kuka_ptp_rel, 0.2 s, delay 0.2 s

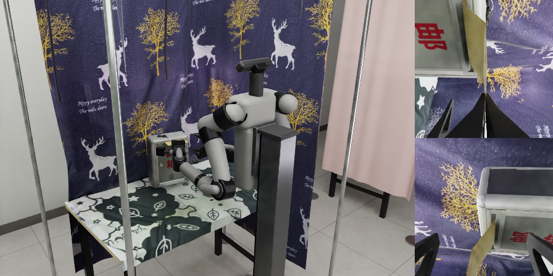R joints 7 38 -58 -122 99 -50 -15, 424 -19 268, 98 17 11, 11 2 -99, 89. L joints 38 21 8 -141 110 33 14, 407 104 289, 83 -56 -3, 3 0 100, 1. Camera -1025 1100 959, 72 -60 -34, -64 -77 0

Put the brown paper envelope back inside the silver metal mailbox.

R: GRIP(89.5)
L: PTP_REL {A1 -1.52, A2 3.07, A3 -1.03, A4 1.09, A5 1.11, A6 -2.17, A7 -0.63}
L: GRIP(0.0)
